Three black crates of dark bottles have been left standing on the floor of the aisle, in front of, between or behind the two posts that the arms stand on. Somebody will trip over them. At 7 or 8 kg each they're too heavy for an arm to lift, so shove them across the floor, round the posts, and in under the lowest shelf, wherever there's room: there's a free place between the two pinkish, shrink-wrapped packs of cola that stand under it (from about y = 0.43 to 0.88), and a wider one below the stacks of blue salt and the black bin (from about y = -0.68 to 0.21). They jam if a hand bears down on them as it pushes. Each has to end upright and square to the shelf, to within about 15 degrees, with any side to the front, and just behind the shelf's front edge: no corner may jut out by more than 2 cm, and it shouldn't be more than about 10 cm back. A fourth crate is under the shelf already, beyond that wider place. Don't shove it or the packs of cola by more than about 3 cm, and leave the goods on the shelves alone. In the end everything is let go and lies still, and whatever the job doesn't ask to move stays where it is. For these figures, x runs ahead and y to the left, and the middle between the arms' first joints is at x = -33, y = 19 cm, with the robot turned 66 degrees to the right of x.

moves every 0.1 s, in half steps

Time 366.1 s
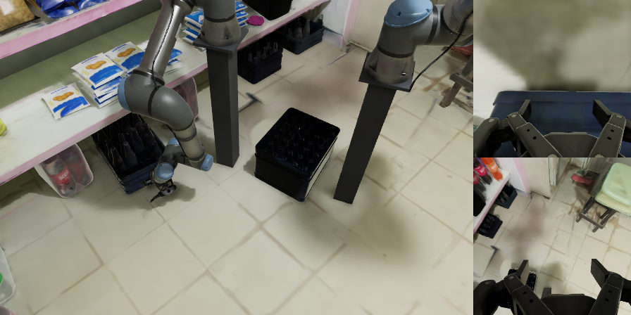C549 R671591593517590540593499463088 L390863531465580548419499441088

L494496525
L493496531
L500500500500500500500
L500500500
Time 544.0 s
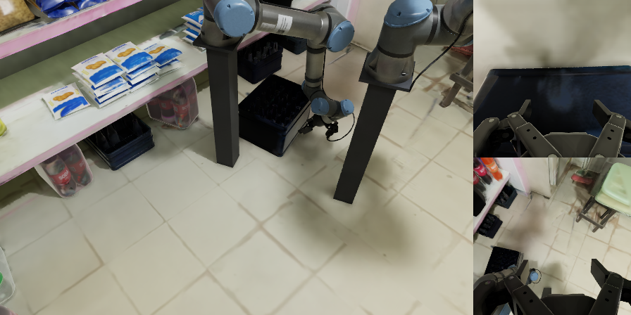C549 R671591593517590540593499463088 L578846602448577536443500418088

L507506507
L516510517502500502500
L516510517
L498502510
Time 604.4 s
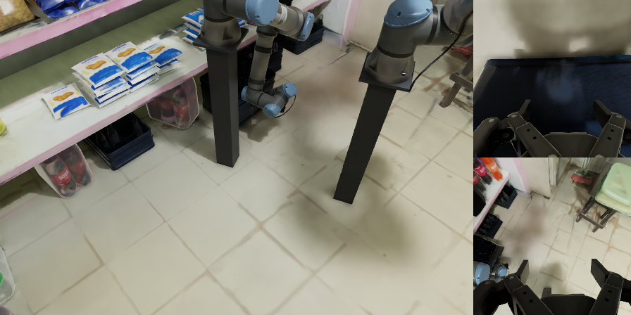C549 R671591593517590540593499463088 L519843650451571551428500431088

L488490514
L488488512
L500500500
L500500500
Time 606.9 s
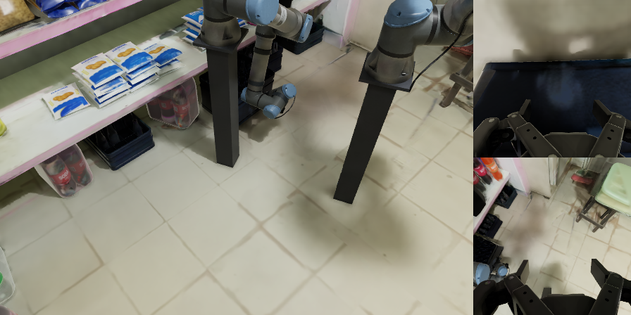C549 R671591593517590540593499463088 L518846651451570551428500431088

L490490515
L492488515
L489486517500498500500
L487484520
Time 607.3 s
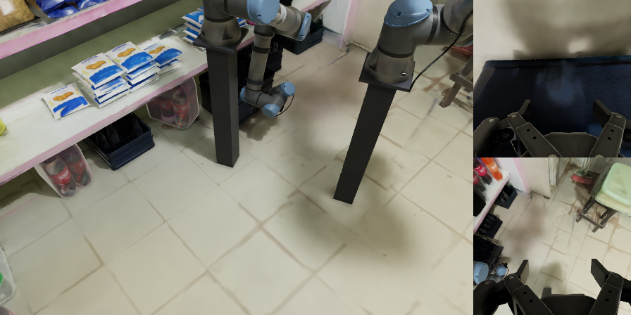C549 R671591593517590540593499463088 L517845653451571550428499431088

L487486520
L500500500500500500500
L500500500
L517510482
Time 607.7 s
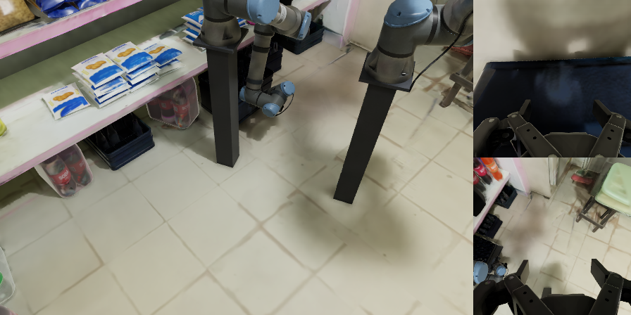C549 R671591593517590540593499463088 L517844652451571550428499431088

L509508493
L503504494
L495496503502500500500
L493492509
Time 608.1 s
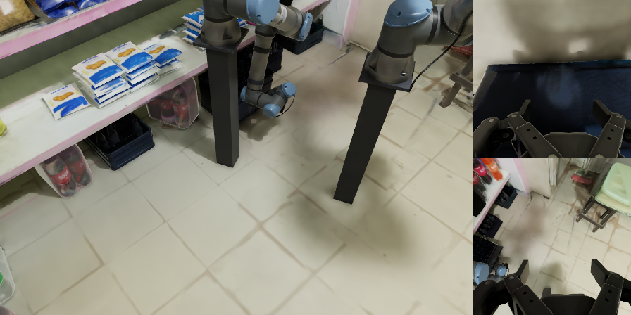C549 R671591593517590540593499463088 L518845652451571550428499431088

L488490512504498501500
L486490512
L488490514
L488490514
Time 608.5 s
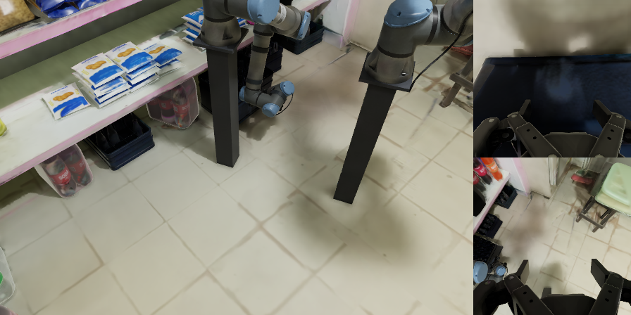C549 R671591593517590540593499463088 L516843653450570551428500430088

L491490517
L500500500
L500500500
L512508486
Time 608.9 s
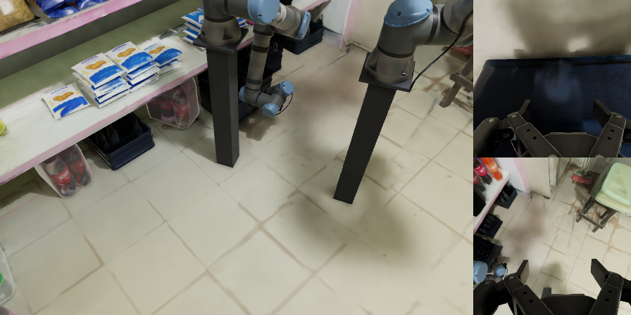C549 R671591593517590540593499463088 L516843653451571551428500430088

L507506495
L503504494
L493496505
L491494509498500500500
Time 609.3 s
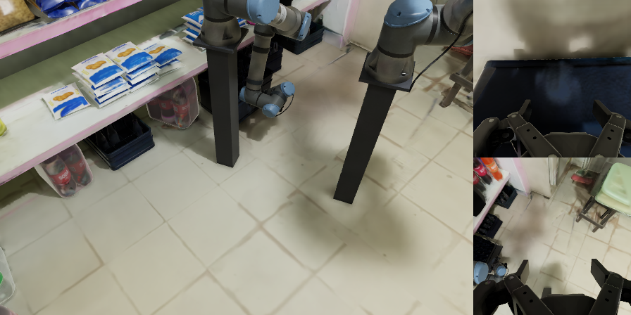C549 R671591593517590540593499463088 L516844652450570551428500430088

L488490510
L490490515
L489488517
L489490517
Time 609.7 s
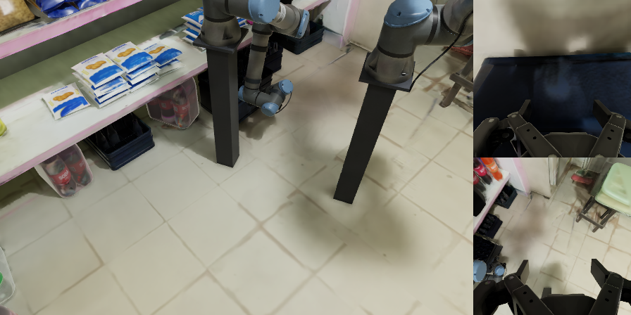C549 R671591593517590540593499463088 L515843653451571550428499430088

L500500500
L500500500
L510502489
L507502495
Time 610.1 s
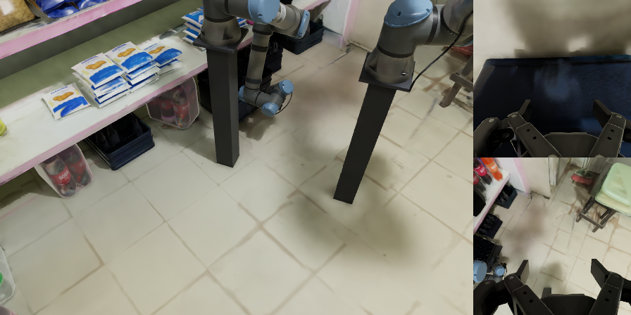C549 R671591593517590540593499463088 L515842653451571550428500430088

hold
hold
L506510503
L509522505
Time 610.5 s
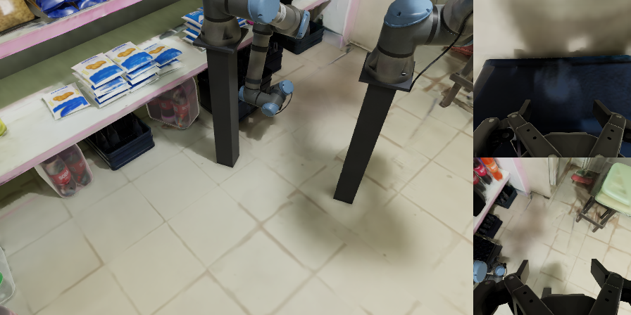C549 R671591593517590540593499463088 L515843653451571550428500430088

L515530508
L508520503
L501504506
L491494509
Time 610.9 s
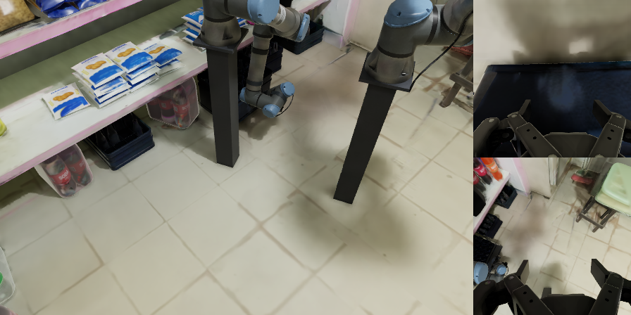C549 R671591593517590540593499463088 L516846654451571550428500430088

L488490512
L489488517
L492488515
L491488517
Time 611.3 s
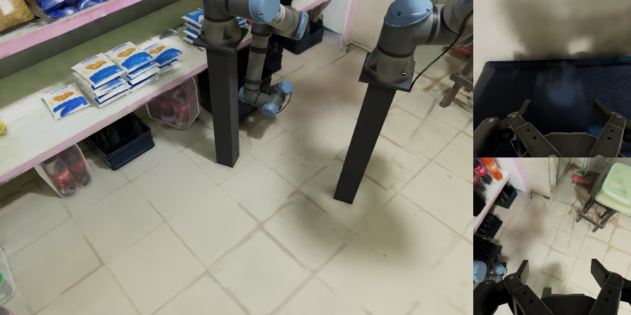C549 R671591593517590540593499463088 L515845656451571550428499431088

L487486520
L486484524
L500500500500500500500
L500500500
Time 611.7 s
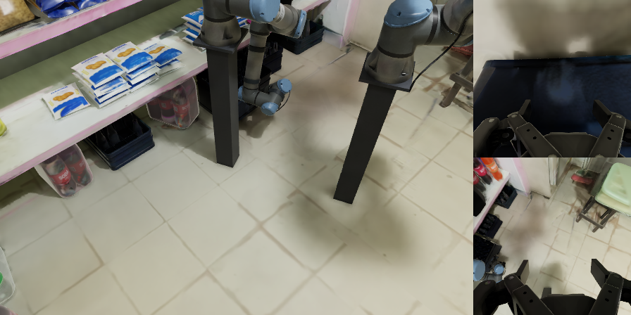C549 R671591593517590540593499463088 L514844656451572550428499431088

L519512481
L508506489
L505504495
hold
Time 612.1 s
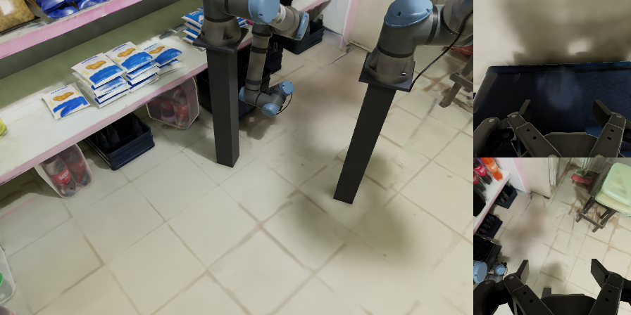C549 R671591593517590540593499463088 L516846655451572550428499431088

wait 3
L495496505
L491492509504500501500
L488490514
L490490515
L488490514500498500500
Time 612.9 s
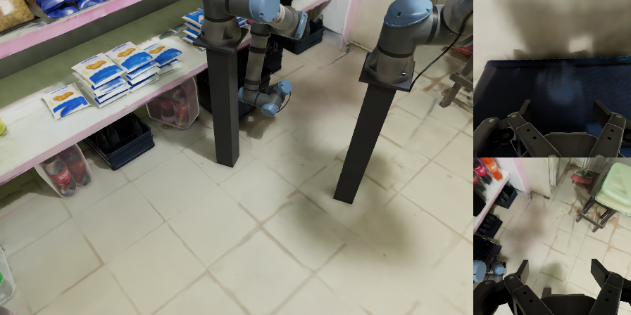C549 R671591593517590540593499463088 L514844656451570551428500430088

L490490513
L491488517
L500500500
L500500500
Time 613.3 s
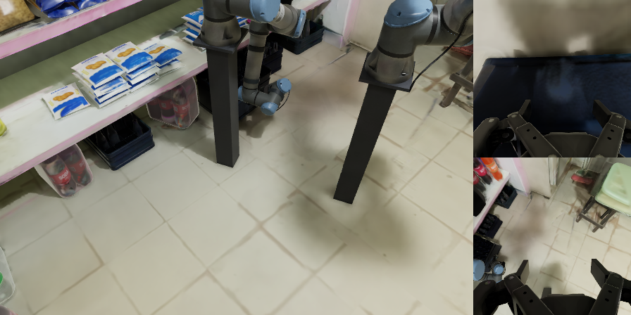C549 R671591593517590540593499463088 L513843657451571550428500430088

L508506487
L507506495
L509516495
L508524503
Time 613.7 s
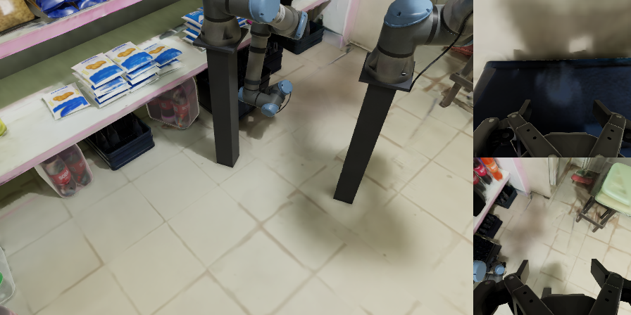C549 R671591593517590540593499463088 L514845656450571551429500430088

L510530504
L501514506
L493500509
L488490512
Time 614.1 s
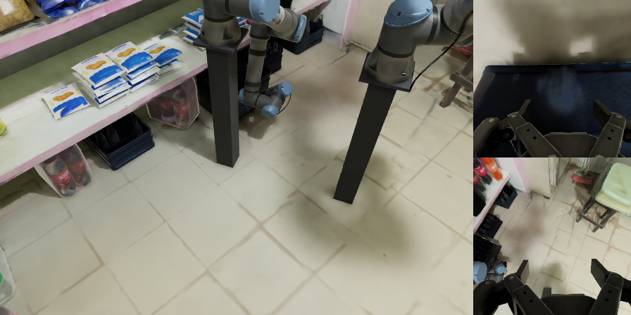C549 R671591593517590540593499463088 L514848657450571551429500430088

L490488515
L492488515
L490488515
L487486518
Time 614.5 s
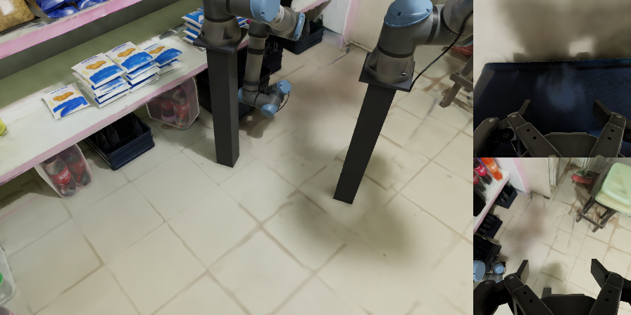C549 R671591593517590540593499463088 L513847658451571550428500430088

L500500500500500500500
L500500500
L514510490
L509506493
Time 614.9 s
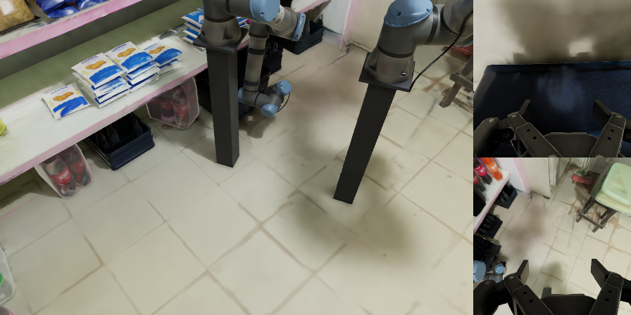C549 R671591593517590540593499463088 L514847657451571550428500430088

L505504495
hold
L495496505
L493492509502498500500
L490490515
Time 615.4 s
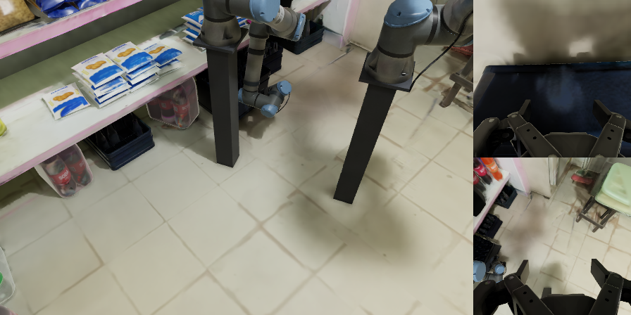C549 R671591593517590540593499463088 L513847657450571550429500430088

L491488517
L489488517
L490488515
L487486518
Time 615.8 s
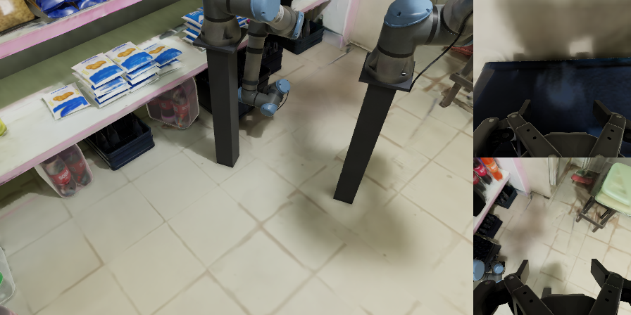C549 R671591593517590540593499463088 L511846659451571550428499430088

L484484522502496500500
L500500500500500500500
L500500500
L514508490
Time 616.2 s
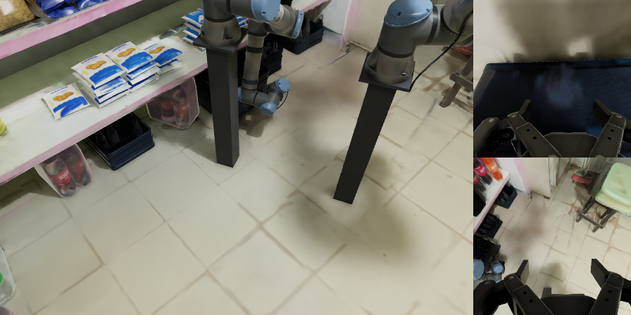C549 R671591593517590540593499463088 L511846659451571550429499430088

L505504495
hold
L495496503
L493492509502498500500
L490490513
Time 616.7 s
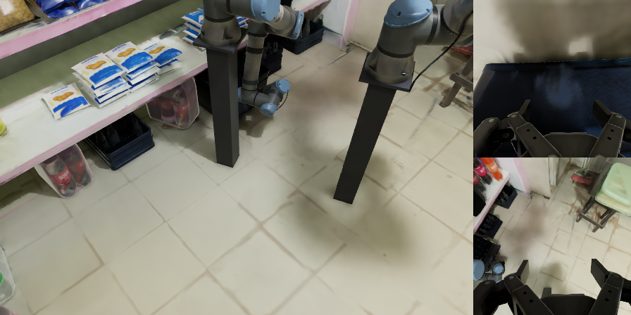C549 R671591593517590540593499463088 L511845659450571550429499430088

L491488517
L491488517
L489488517
L487486520
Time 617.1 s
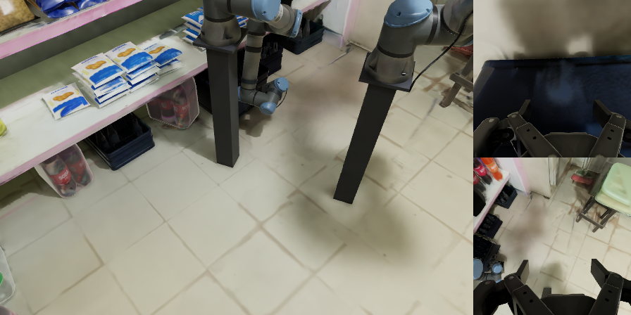C549 R671591593517590540593499463088 L509844660450571550429499430088

L486484522
L486482526
L500500500500500500500
L500500500
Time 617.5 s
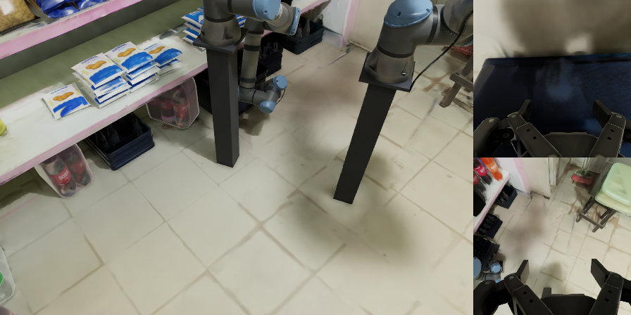C549 R671591593517590540593499463088 L508843661450571549429499430088

L517512480
L508504489
L505502497
L506510503
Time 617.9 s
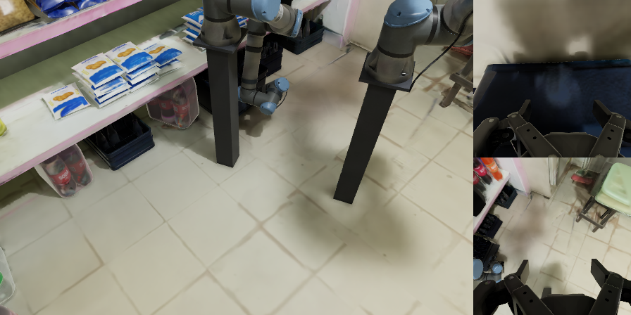C549 R671591593517590540593499463088 L510845660450571549429499430088

L511520506504500501500
L513526508
L503512507
L495498509
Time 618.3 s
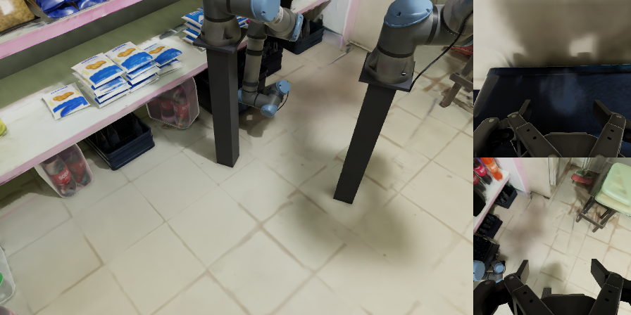C549 R671591593517590540593499463088 L511848661450570551429500430088

L488490512
L489488517
L489488517
L492488515
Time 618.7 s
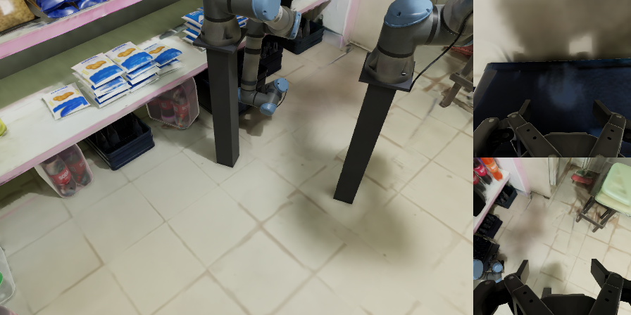C549 R671591593517590540593499463088 L509846663450570550429500430088

L492488515
L492488515
L487486520502498500500
L500500500500500500500
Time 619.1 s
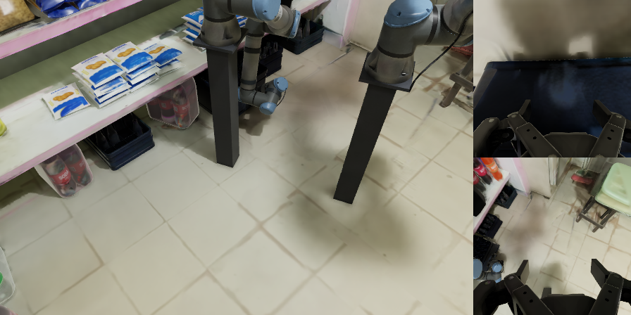C549 R671591593517590540593499463088 L508845663450571550429500430088

L500500500
L517510484
L510508489
L505504495
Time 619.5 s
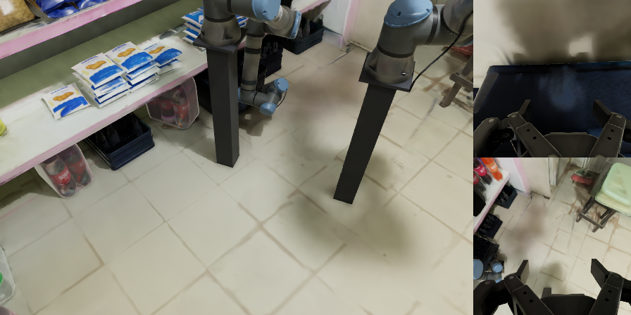C549 R671591593517590540593499463088 L510846662450571550428499430088

L495496505
L493492509502498500500
L490490515
L491488517
